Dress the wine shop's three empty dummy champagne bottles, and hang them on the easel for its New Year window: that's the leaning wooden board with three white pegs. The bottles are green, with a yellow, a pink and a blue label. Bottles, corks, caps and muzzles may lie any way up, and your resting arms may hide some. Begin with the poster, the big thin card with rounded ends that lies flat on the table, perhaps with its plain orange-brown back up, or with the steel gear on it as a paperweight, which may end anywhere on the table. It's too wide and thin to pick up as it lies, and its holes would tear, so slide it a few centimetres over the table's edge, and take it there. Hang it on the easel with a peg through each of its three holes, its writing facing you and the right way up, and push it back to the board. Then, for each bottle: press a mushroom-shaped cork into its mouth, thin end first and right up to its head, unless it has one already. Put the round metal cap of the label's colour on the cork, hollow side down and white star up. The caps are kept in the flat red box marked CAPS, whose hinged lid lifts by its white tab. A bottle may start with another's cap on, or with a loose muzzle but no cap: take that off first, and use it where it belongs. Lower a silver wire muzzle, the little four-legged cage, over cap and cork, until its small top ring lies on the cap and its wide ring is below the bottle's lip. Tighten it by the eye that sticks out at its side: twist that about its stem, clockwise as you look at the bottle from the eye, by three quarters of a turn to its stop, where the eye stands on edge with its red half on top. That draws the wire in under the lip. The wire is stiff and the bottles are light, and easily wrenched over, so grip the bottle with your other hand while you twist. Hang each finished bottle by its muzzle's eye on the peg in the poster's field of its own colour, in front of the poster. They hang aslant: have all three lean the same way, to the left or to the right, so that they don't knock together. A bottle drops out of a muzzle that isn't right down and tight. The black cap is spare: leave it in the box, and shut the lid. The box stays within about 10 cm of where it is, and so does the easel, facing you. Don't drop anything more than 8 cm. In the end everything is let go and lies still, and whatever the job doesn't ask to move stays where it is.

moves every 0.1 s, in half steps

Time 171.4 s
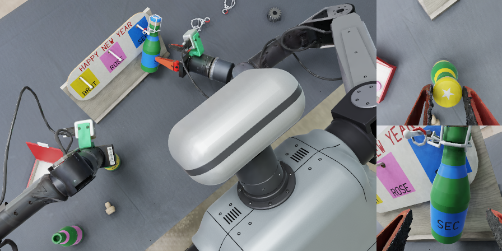C576 R485734361411519541544552573068 L445724286494594534599500517027

L500506500
L501510498
L501512498
L502514494
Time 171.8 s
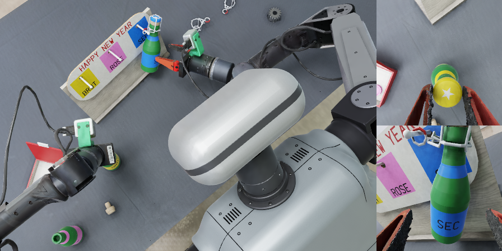C576 R485734361411519541544552573068 L444724287493593537599501516027

L503514493
L505514491
L505514491
L505514491
L505514491
L505514491
L505514491
L505514491
L505514491
L505514491
L505512491
L505514491
L505508491
L505500491
L505496491
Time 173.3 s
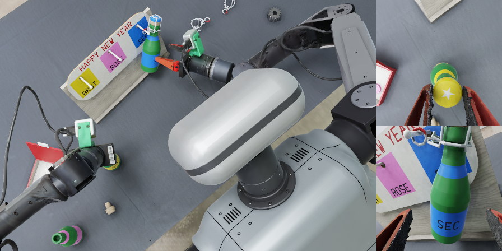C576 R485734361411519541544552573068 L445724287494593536599500516027

L501488496
L500490497
L498494499
hold
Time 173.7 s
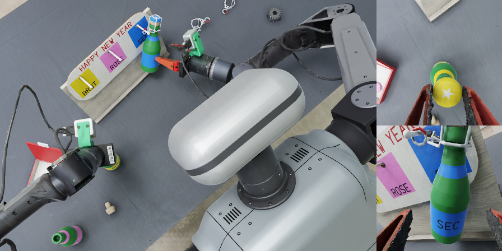C576 R485734361411519541544552573068 L445723286495594535599500516027

hold
hold
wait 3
L501500498502500501490
L503502497504500501490
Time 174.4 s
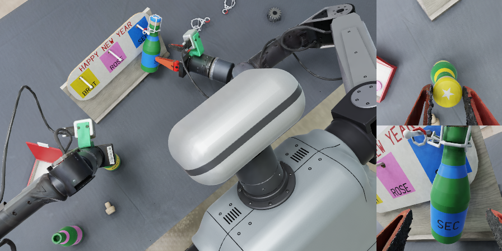C576 R485734361411519541544552573068 L445723286494594535599500517027

L503504497
L500506497
L498504499
hold
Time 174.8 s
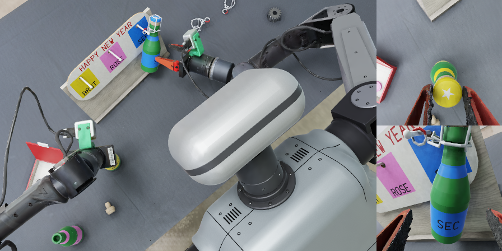C576 R485734361411519541544552573068 L445723286494593536599500517027

hold
hold
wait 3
L501502498
hold
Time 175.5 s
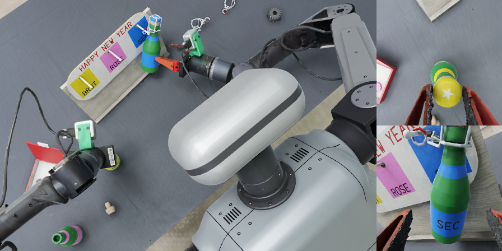C576 R485734361411519541544552573068 L445724286494593536599500517027

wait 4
L500500503
L499500504
L499504504
L500506503
L499506502
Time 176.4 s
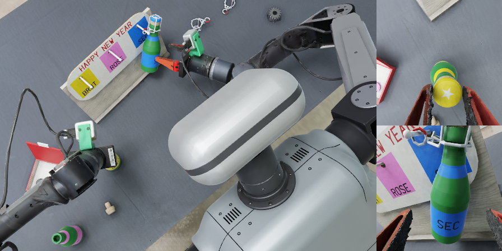C576 R485734361411519541544552573068 L445724286494593536599500517027

L499506502
L499508502
L499510502
L499508502
